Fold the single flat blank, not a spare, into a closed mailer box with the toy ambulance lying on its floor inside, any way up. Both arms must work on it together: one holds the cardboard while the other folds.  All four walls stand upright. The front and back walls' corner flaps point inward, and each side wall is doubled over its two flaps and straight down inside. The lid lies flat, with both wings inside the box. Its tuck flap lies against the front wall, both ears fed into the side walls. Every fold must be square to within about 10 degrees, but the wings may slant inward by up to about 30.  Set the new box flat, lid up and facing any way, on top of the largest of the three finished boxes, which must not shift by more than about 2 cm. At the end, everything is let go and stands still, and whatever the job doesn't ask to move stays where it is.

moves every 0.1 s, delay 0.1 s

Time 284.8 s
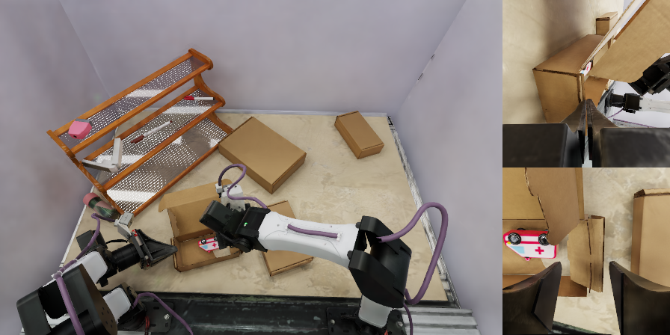C556 R492698328481582554597506525054 L447701317577530556532405507000

R500497501 L498509498496499504500
R500499502 L498509498496499504500
R499502503501500501500 L498509498496499504500
R500509504 L498509498496499504500
R500517503 L498509498496499504500
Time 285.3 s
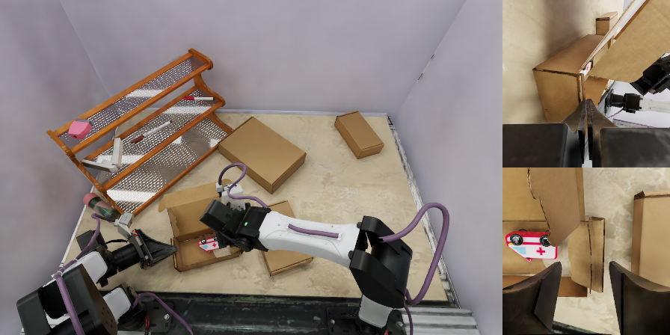C556 R491697328481582554597506525054 L447701317577530556532405507000

R502521502 L498509498496499504500
R501522500 L498509498496499504500
R498519499 L498509498496499504500
R495516498 L498509498496499504500
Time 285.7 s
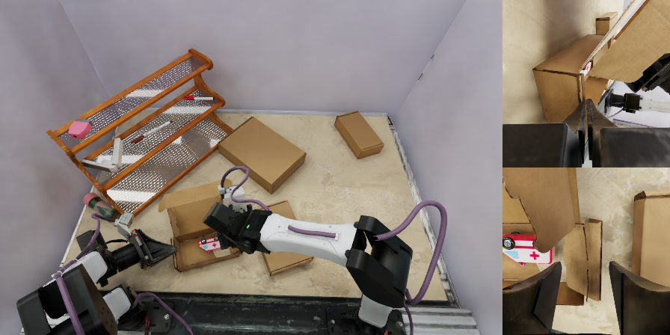C556 R492701329480581555597507525054 L447701317577530556532405507000

R491514498500500499486 L498509498496499504500
R489517496499500498486 L498509498496499504500
R491519497499501497485 L498509498496499504500
R491519497499500497494 L498509498496499504500
